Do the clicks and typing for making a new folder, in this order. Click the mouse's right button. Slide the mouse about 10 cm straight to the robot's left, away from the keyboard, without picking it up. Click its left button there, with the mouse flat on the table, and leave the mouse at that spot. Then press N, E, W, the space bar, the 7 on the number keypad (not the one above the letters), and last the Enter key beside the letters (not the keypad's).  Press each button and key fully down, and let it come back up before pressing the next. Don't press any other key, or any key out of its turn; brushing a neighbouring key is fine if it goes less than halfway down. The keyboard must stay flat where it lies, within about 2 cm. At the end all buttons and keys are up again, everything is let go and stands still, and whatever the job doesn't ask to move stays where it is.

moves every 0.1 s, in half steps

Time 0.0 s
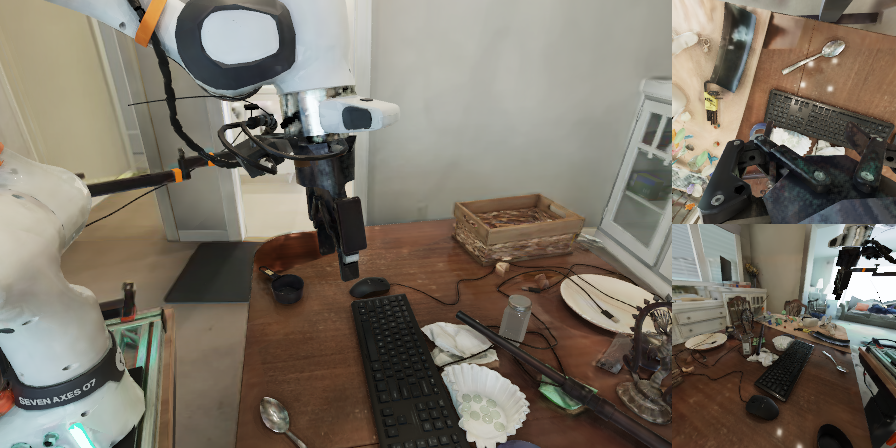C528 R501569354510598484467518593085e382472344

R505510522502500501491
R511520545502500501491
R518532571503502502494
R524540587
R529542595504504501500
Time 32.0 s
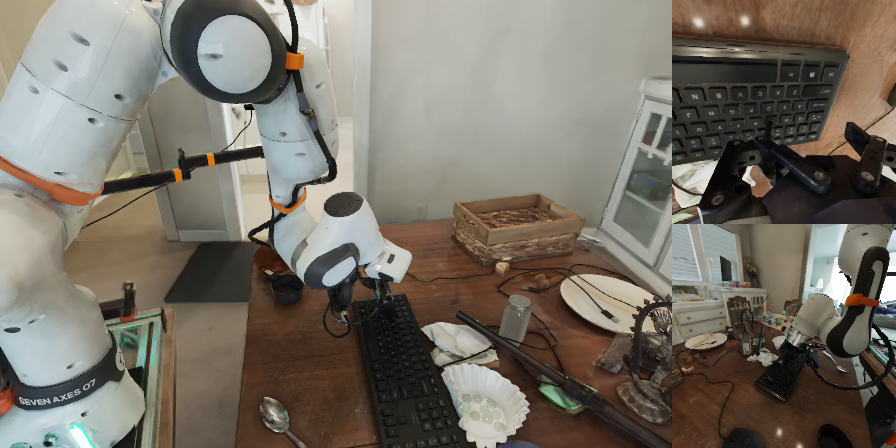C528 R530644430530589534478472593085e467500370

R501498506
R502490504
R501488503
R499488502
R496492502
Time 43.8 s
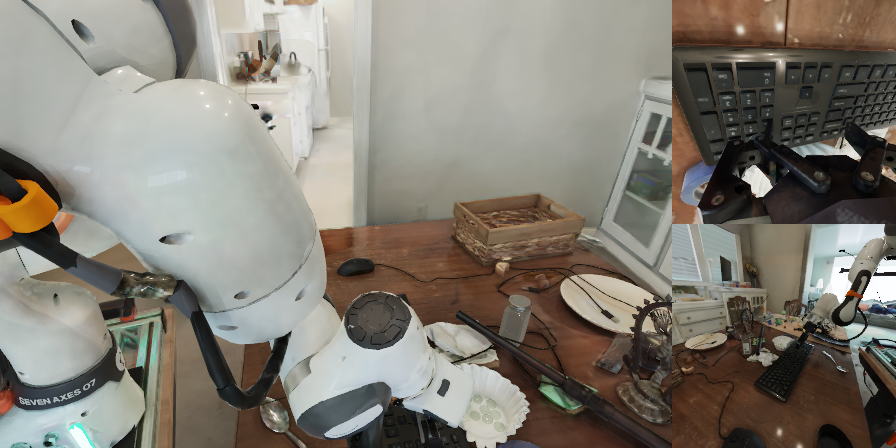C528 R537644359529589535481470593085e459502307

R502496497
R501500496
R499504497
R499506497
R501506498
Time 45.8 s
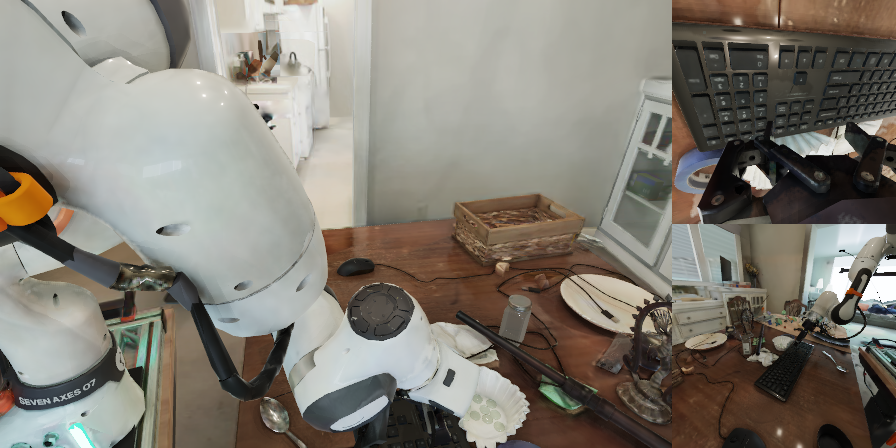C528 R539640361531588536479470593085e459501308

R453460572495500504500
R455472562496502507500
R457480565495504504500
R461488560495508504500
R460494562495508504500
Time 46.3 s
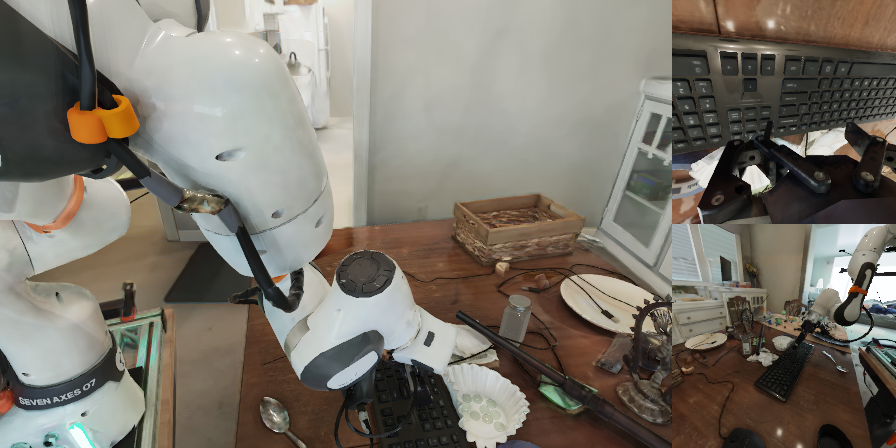C528 R534639376529588536477470592085e461497319

R466492552496508502500
R472498539496508502500
R476504522496508502500
R480504509496508502500
R483508501497508501500
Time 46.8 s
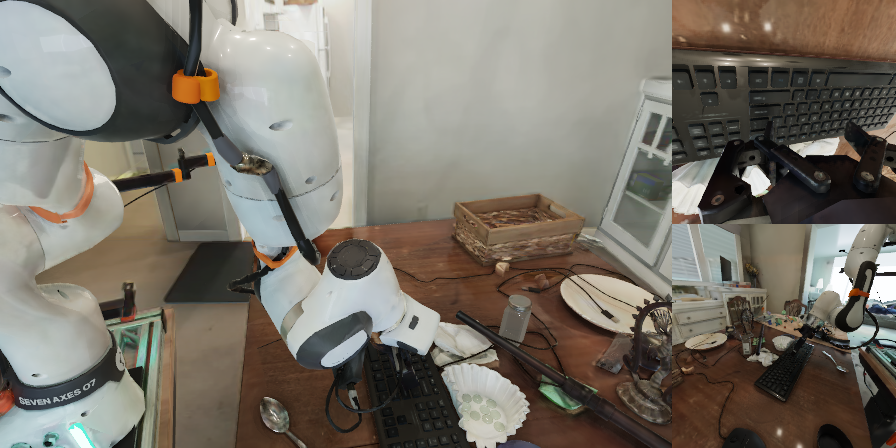C528 R531641384529589535477471593085e466496331

R487510494499508502500
R487514491499508502500
R487514494501508503500
R488510497501506503500
R490504501501506503500
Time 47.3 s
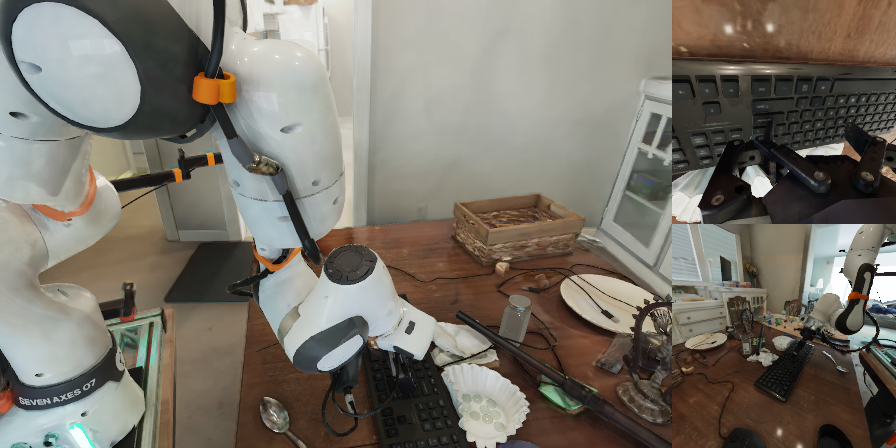C528 R530644384529589534478472593085e467497333

R493500500
R494498498
R494500498
R495504497
R494506498
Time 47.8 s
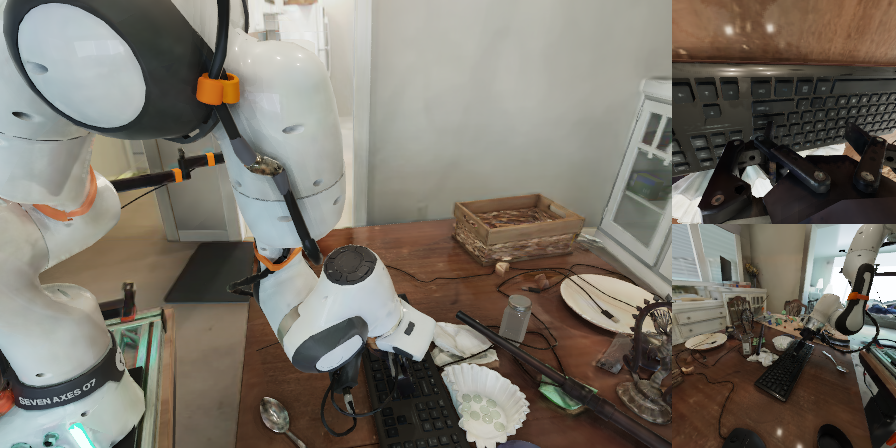C528 R530644384529590534479472594085e468497334

R493508500
R493510500
R496510499
R496510499
R496510499
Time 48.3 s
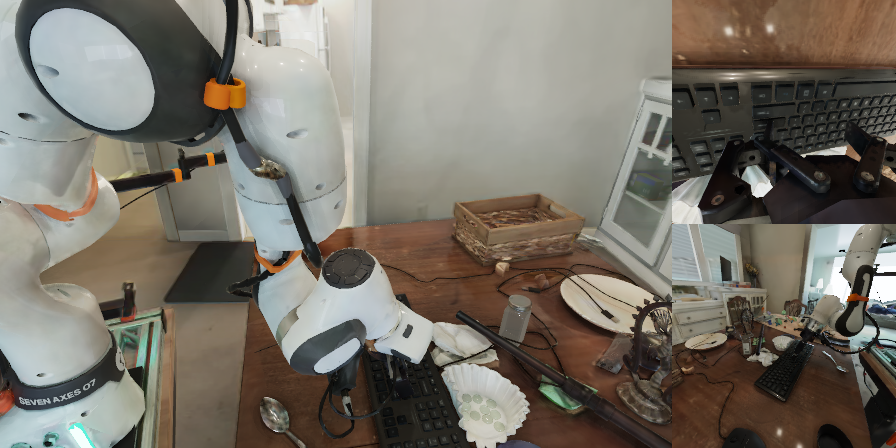C528 R530646384529590533479472594085e468498335

R497508501
R496508499
R496508499
R496508499
R496508499
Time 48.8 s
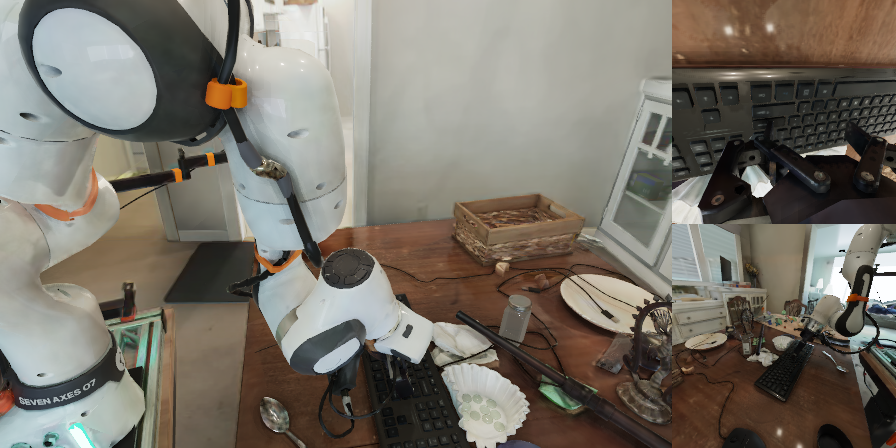C528 R530646384530589533480472594085e468498335

R496508499
R496508499
R496508499
R496478499
R496448499
R486406496493502507500
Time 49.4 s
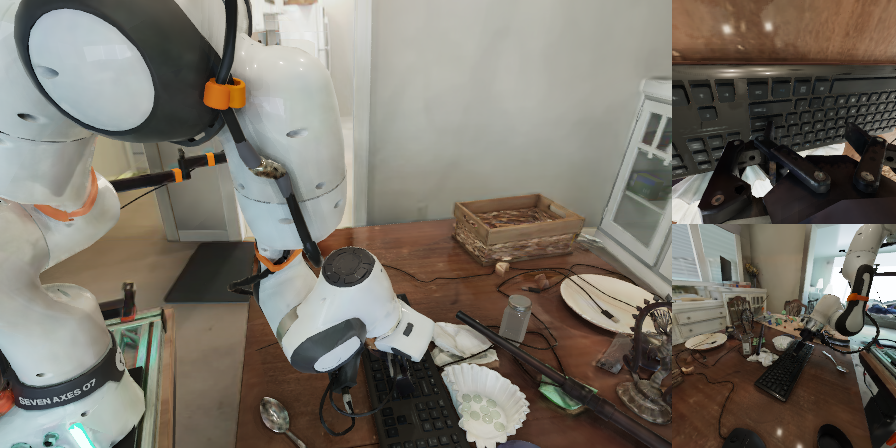C528 R531644385530589534480471593085e466496334

R475372486484504513500
R452352471476506518500
R436358459471506519500
R428398449472506518500
R419430445468508520500
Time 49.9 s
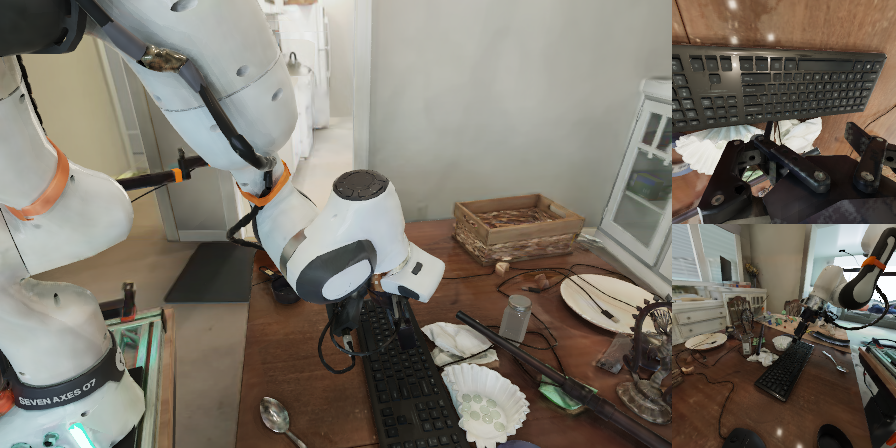C528 R528620385523593528483475595085e447482328

R415450447467508521500
R430470457473506516500
R450488460476504511500
R463506462481502507500
R472510470487500506500
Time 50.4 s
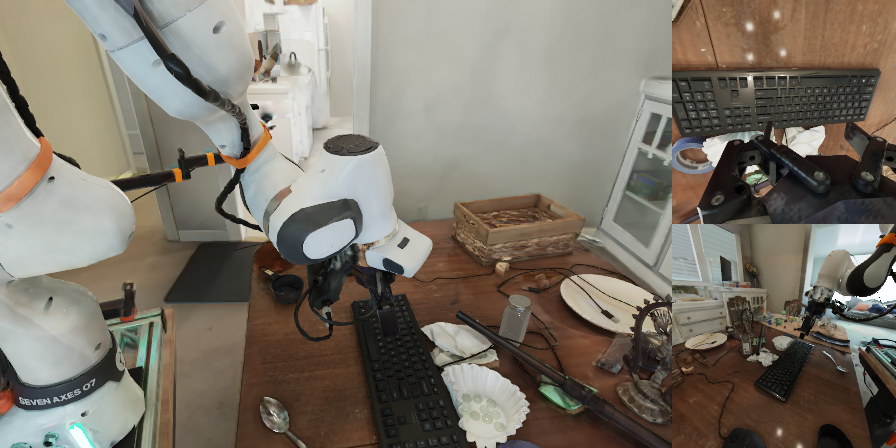C528 R521614383518596520487483598085e436475332

R479508474490500505500
R482506476490500505500
R486504481491500503500
R492502487494500501500
R497502493
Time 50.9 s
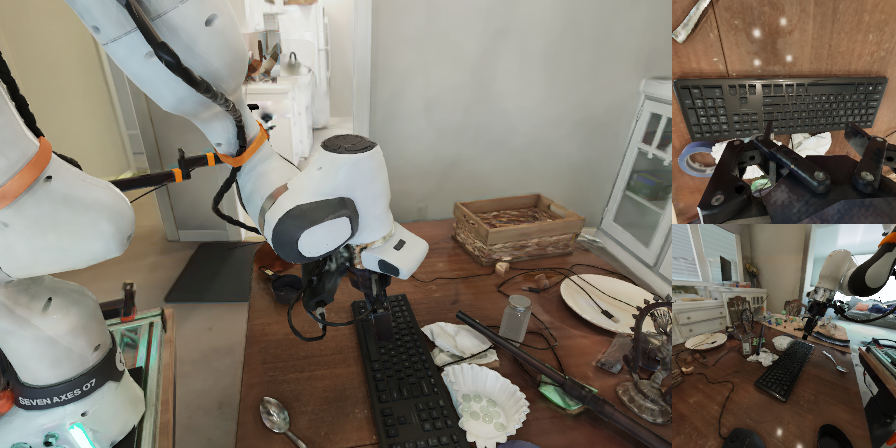C528 R519615380516598515488486598085e434474334

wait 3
R502500504
R502500504
R502500504
R502500504
R502500504
R502500504
R502500504
R502500504
R501498506
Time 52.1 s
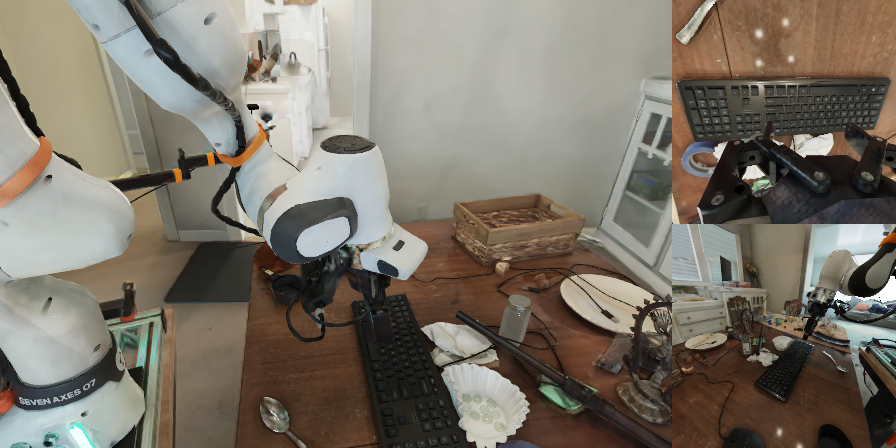C528 R519616379516598515488487598085e434474335

R502498504
R502498504
R503498502
R503498502
hold
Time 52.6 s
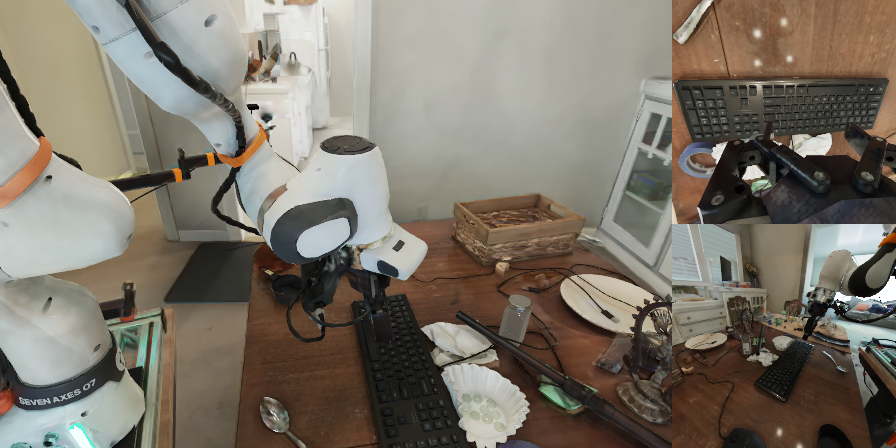C528 R519616380516598516488486598085e434474334

hold
hold
hold
hold
hold
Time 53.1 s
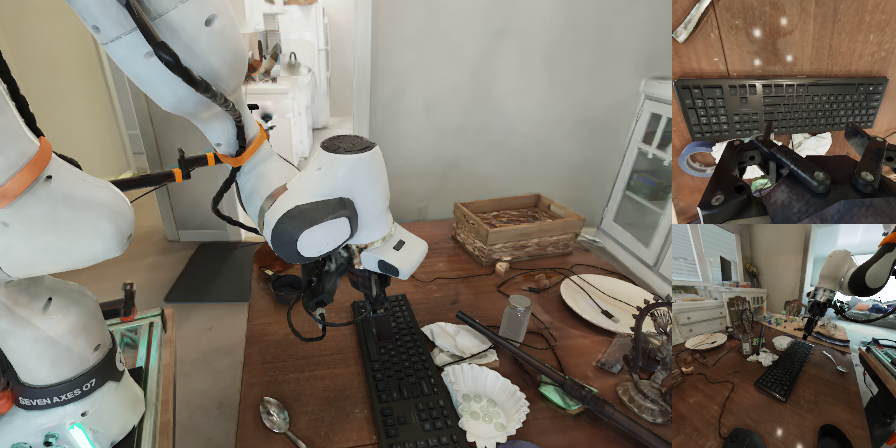C528 R519615380516597516488486598085e434474334

hold
hold
hold
hold
hold
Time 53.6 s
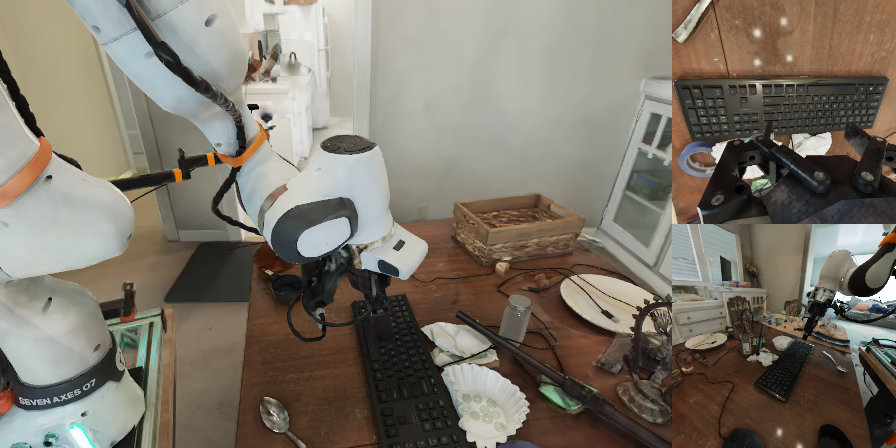C528 R519615380516597516488486598085e434474334

done
